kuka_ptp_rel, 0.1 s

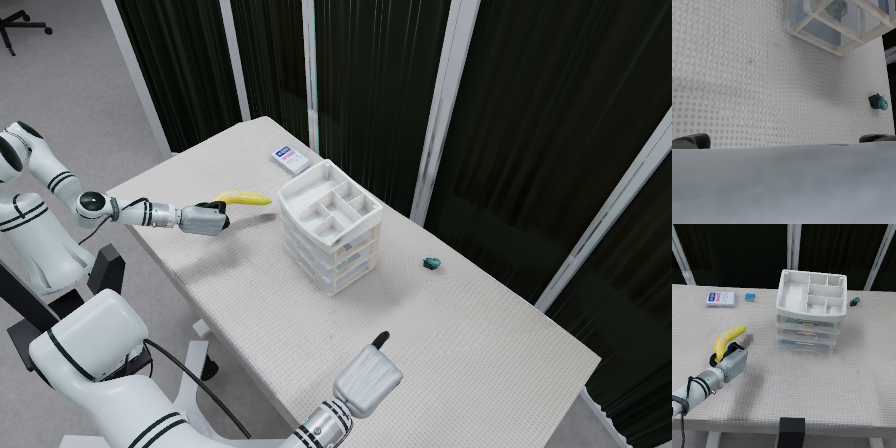R joints 5 -65 4 -92 -88 84 -4, 344 -381 173, 43 53 -73, 85 2 52, 106, tips -23 66 141, -31 158 141, -33 83 87, -45 85 69, -60 79 59. L joints -14 -89 -21 -117 49 45 171, 363 229 88, 65 64 -41, 47 -76 -44, 32, tips -11 94 118, 6 122 147, 14 81 85, 30 85 76, 47 83 69. Camera 79 -583 967, 43 48 -76, 75 -67 0

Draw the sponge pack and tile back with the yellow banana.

R: GRIP(106.0)
L: PTP_REL {A1 -8.00, A2 4.53, A3 0.69, A4 2.38, A5 -8.08, A6 -1.53, A7 3.43}
L: GRIP(0.0)
